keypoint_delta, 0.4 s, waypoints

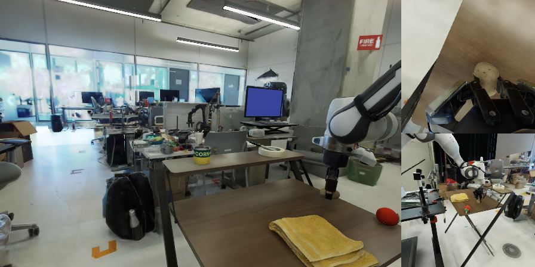R 476 325 657, 1 100 3, -58 3 -81, 30. Camera 367, 1 18 98, 100 -4 0

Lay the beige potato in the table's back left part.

R502459486481501468516498518
